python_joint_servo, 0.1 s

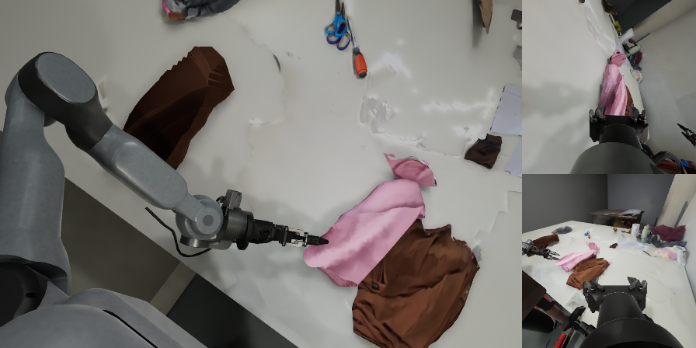R joints 54 -41 -66 94 37 -25 -78, 297 -578 266, 70 39 -60, 48 -87 0, 89. L joints 156 47 -73 -116 -145 -27 8, 392 -50 88, 49 -76 -43, -6 -52 85, 76. Camera 148 -59 985, 32 21 -92, 56 -83 0
right.servo_j([0.947, -0.723, -1.157, 1.635, 0.645, -0.441, -1.369])
right.gripper.move(0.089)
left.servo_j([2.723, 0.825, -1.278, -2.028, -2.527, -0.471, 0.139])
left.gripper.move(0.076)

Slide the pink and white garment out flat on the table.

left.servo_j([2.718, 0.869, -1.283, -2.003, -2.556, -0.479, 0.139])
left.gripper.move(0.077)
